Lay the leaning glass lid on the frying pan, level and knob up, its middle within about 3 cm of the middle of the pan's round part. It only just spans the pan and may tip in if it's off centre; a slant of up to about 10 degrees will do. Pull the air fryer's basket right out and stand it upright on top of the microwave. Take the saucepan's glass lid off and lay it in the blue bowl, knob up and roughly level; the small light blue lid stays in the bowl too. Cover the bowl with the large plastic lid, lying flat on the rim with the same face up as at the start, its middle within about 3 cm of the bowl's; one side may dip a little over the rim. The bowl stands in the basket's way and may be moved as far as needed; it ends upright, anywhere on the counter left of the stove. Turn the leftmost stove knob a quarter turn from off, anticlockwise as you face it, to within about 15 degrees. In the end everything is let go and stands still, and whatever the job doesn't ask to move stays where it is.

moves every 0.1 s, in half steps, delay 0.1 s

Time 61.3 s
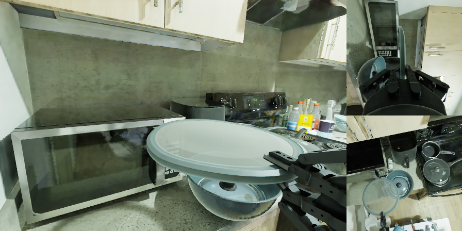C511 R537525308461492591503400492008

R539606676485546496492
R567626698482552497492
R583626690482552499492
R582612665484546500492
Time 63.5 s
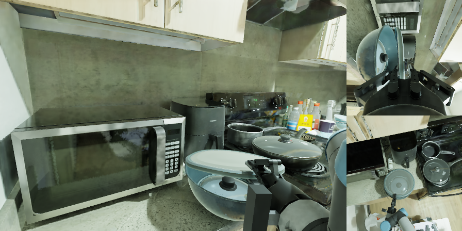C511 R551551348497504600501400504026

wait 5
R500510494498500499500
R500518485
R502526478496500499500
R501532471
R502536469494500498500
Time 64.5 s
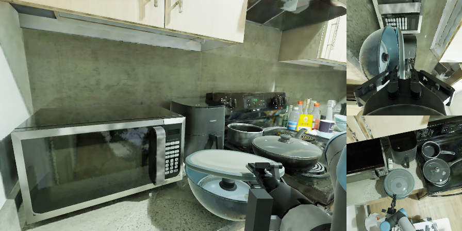C511 R551552346497505600500400505026

R501530473
R502524469
R501516465
R503512459
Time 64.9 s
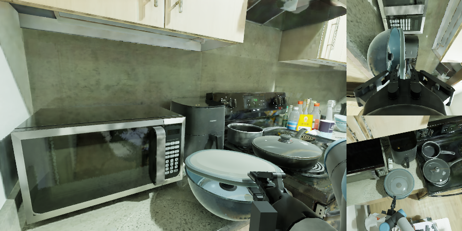C511 R551556343497507600500400507026

R502510455
R503508457
R501484465496492499500
R501458473490484497500
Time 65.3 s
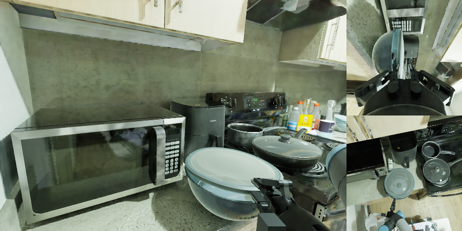C511 R552557338497507600500400507026

R509422488480474499500
R518394501471468500500
R539378525460470502500
R556370544453474504500
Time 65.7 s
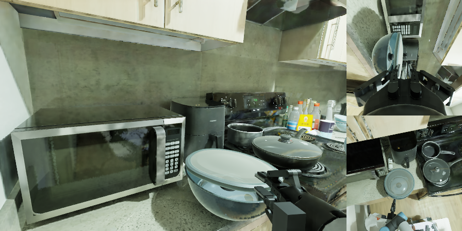C511 R552550336488514598498401514026

R571368559447478504500
R581368567445482506500
R565398551457488505500
R547428531472492505500
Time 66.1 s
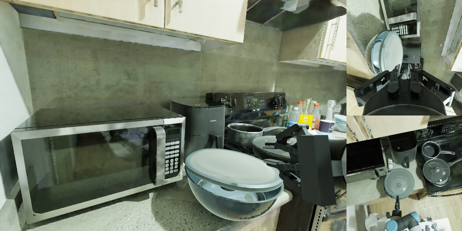C511 R560535343478534591496406534026

R527454516484496504500
R514474508493498504500
R507484504
R503488503
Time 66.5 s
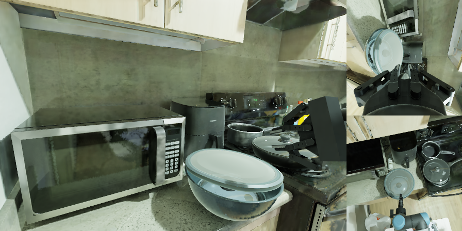C511 R564529346475543587496410543026

R501492502
R500494500
hold
hold
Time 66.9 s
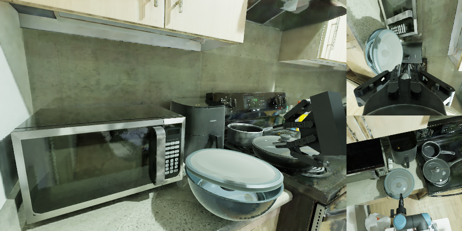C511 R564528346475543587497410544026

hold
hold
hold
hold
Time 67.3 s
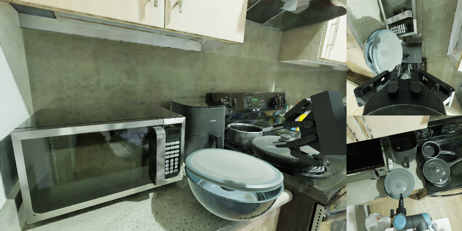C511 R564528346475542587497410543026

hold
R500504500
R500504500
R500504506497500495500
R498506524490496489500
R494508552483492477500
R492510585472486466500
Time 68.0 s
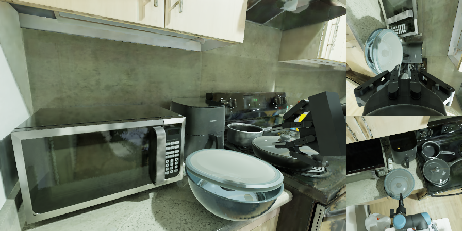C511 R564528347475544586495410544026

R492518620460480456500
R497528650450474449500
R507542674439466448500
R519558690431460450500
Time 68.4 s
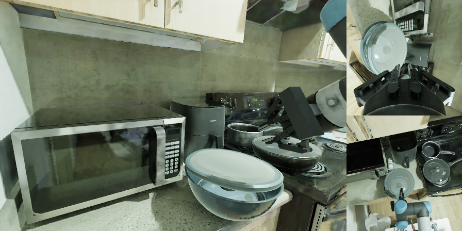C511 R563531360478560577477420556026

R534574698425456457500
R548588697424452467500
R562598691423452477500
R571602675428452489500
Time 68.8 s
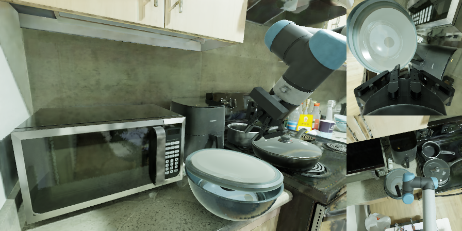C511 R566539383481584551452447570026

R576602655434458499500
R575594630443464505500
R567580603454470510500
R552560574466478510500
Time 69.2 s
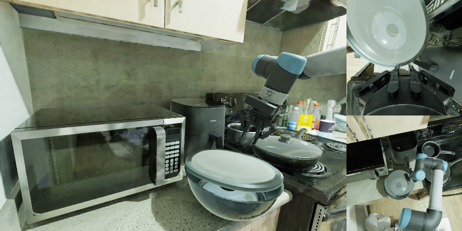C511 R574551402477595521438469572026

R536538549479486509500
R523522529488492505500
R512510516495496503500
R508504508
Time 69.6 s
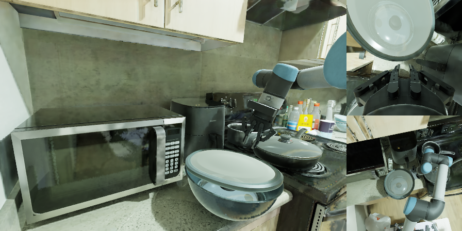C511 R579557409473596509434475571026

R505500505
R503500503
hold
hold
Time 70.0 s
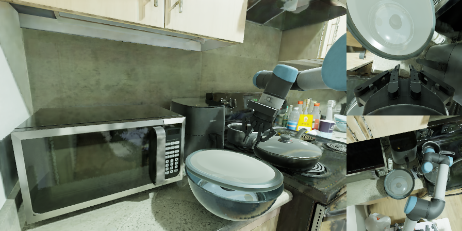C511 R579557409473596508433475570026

hold
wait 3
R498512499500500500536
R496522501500500500536
R494534500500500500536
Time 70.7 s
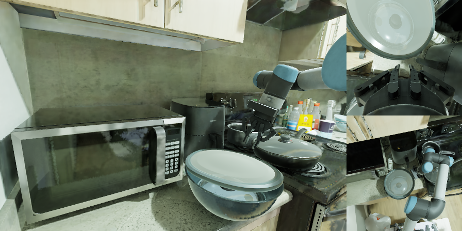C511 R580557409473596508433475570026

R492544500500498500535
R492548498498498499521
R489550495498498499505
R486550490
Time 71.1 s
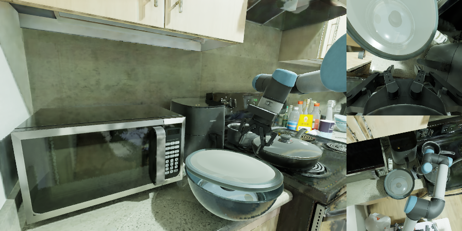C511 R579562410473596509433475570062

R483550487
R481550487
R479550484500498500500
R479550484
